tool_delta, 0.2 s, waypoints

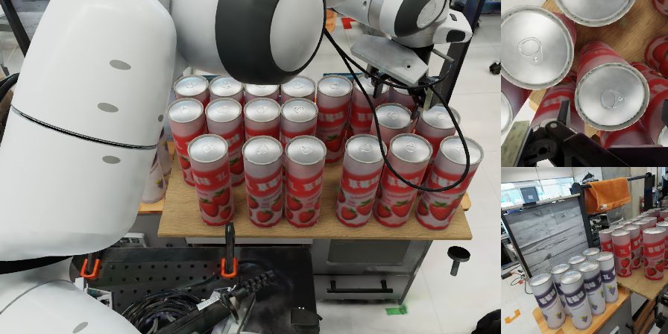R 272 610 696, 0 100 1, -67 0 74, 88. Camera 908, -3 75 67, 100 4 0

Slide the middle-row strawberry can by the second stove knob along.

R499498517500502499501
